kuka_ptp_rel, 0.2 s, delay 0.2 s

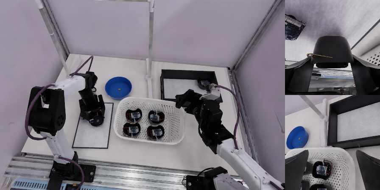R joints 23 56 31 12 10 29, 327 -180 210, 95 20 -24, 9 -90 -42, 86. L joints -4 105 70 -60 5 -27, 265 257 52, -10 -10 -99, 41 -91 5, 67. Camera -128 1 874, 56 3 -83, 9 -100 3

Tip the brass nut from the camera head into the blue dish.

L: PTP_REL {A1 -0.04, A2 0.03, A3 -0.23, A4 -3.19, A5 0.31, A6 0.32}
L: GRIP(54.9)
